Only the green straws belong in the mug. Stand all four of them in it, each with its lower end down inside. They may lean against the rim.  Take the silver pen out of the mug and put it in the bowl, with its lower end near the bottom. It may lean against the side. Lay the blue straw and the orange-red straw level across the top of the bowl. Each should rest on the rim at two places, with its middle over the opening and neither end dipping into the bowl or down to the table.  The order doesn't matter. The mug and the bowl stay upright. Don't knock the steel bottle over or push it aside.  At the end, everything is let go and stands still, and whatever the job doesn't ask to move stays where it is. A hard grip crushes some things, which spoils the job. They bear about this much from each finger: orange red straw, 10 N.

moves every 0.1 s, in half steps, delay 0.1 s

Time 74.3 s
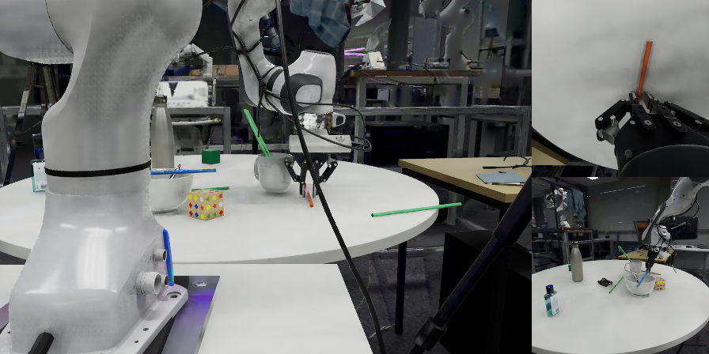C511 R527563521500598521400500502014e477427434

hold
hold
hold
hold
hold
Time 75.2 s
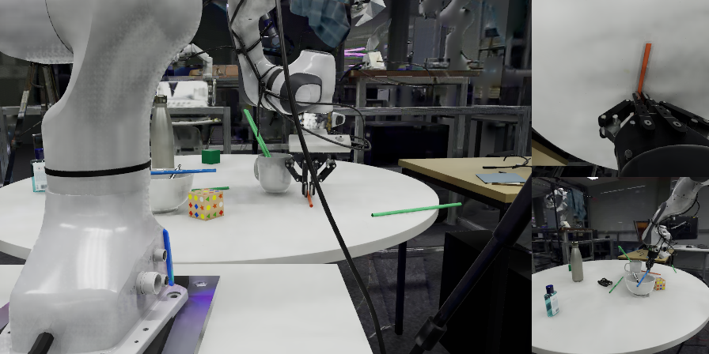C511 R527563520500598520400500502008e477427433

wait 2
R506494499
R512486496
R519476492
R524468490
R525454482
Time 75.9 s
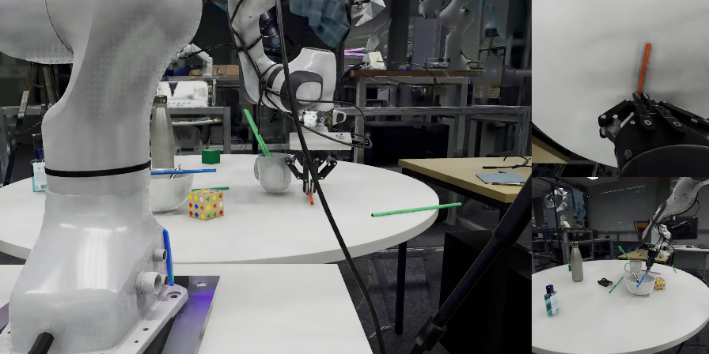C511 R528561521501598522400500503008e477425432

R524444476
R519416463497494499500
R514390450496488500500
R494370429496468500500
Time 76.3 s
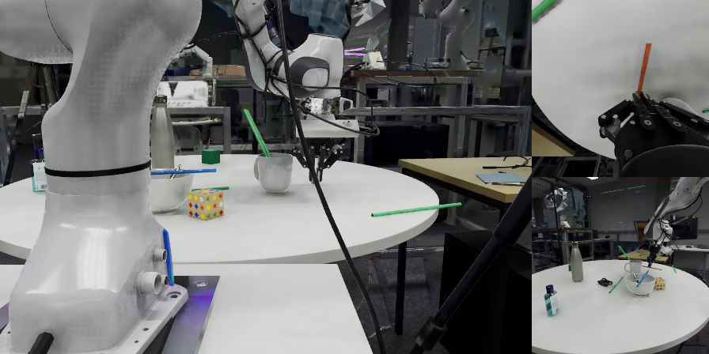C511 R532551519501597523400500502008e476420427

R476356413496448500500
R447366397495432498500
R426378390495422498500
R396404390496418497500
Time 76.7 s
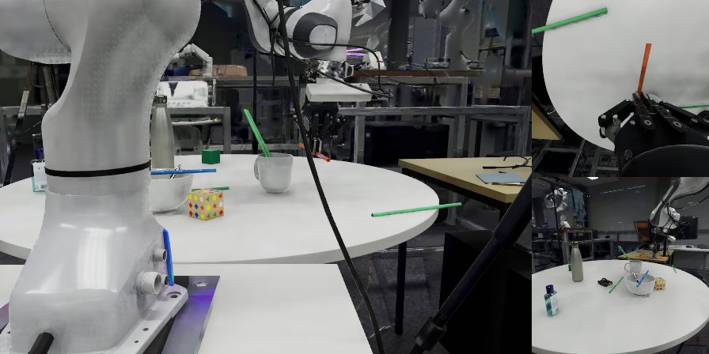C511 R528533510495597522403500478008e472410415

R379424392496416497500
R366450401496416497500
R359466409496416497500
R355482423497416495500
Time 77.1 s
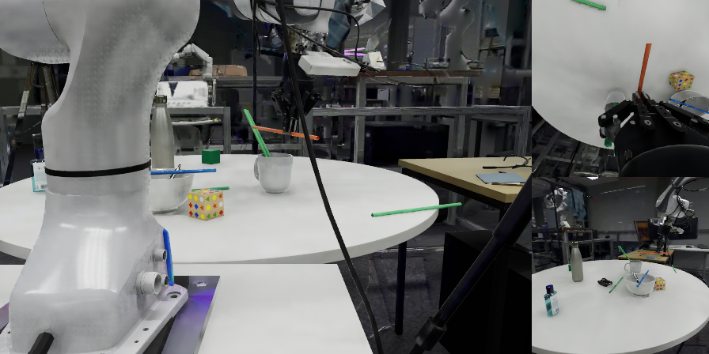C511 R510521498486597518420500439008e465400399

R353494436497416495500
R351506454497416495500
R352514468500416496500
R356522486500416496500
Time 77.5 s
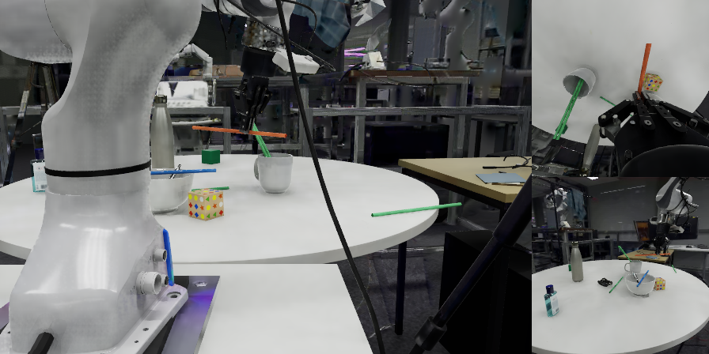C511 R486521490480597511453500412008e458397391

R360526500500416496500
R368530516498418496500
R375534530498422496500
R395536542498434496500
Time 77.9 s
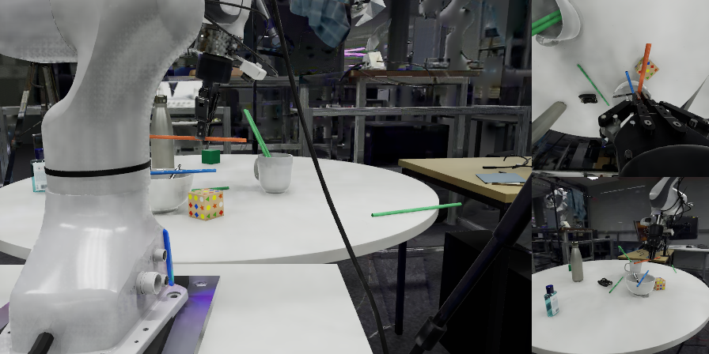C511 R459525489478597502499502400008e454397392

R410538552498446496500
R437536556498464496500
R456534557498476496500
R482524548498486496500
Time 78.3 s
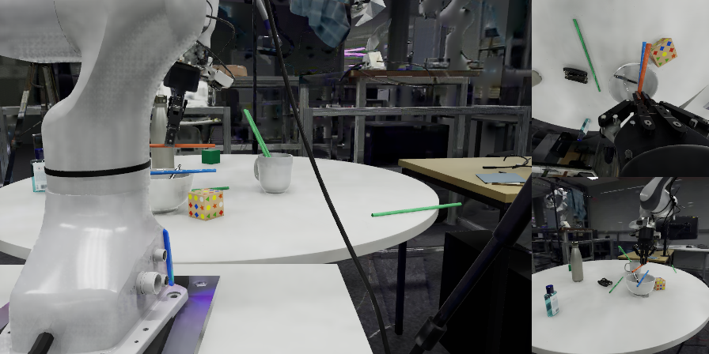C511 R445529493478598496521501402008e452399398

R498516539498492496500
R508510532
R510506527
R509504522
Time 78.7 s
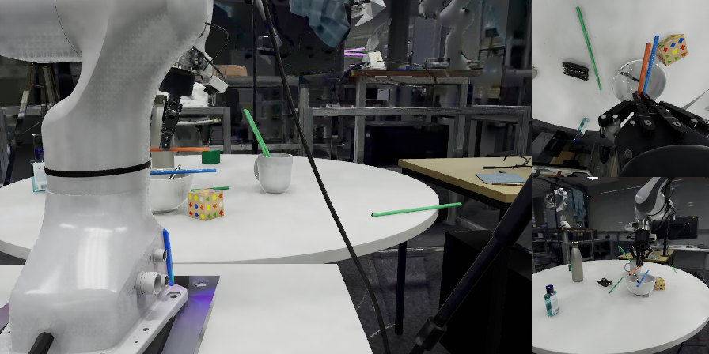C511 R443531495478597495523501403008e453400402

R511504521
R509506518
R507506512
R505504504
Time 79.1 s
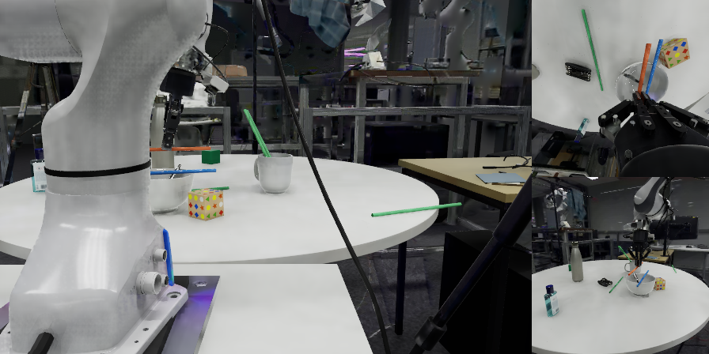C511 R444531497479598495525501403008e453400403

R504500500
R503498496
R502496495
R500496496
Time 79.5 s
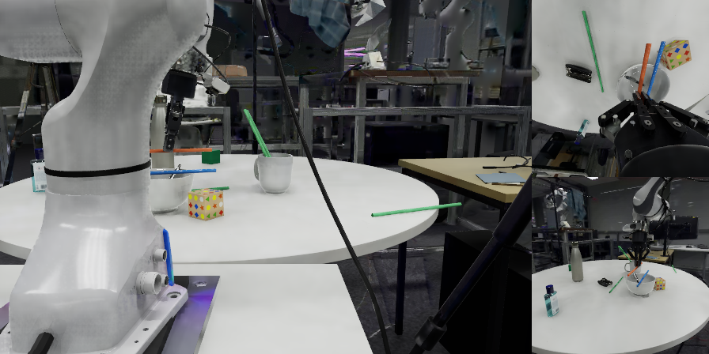C511 R444532498480598495525500403008e453401405

R500496496
R501496497
R501496497
R501496497
R501496497
R501496497
R499496498
hold
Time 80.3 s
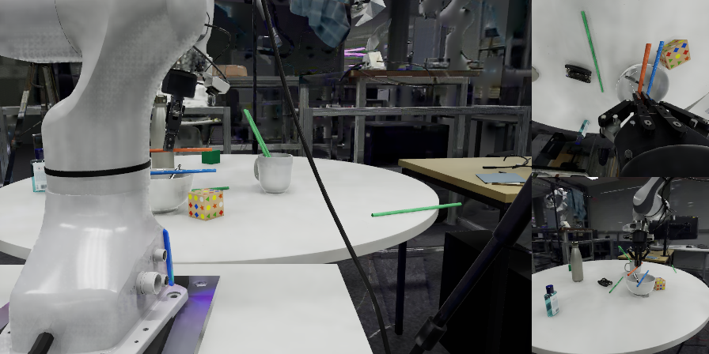C511 R444532498480598495525500403008e453401404

hold
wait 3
R503516496
R505528497
R506544499
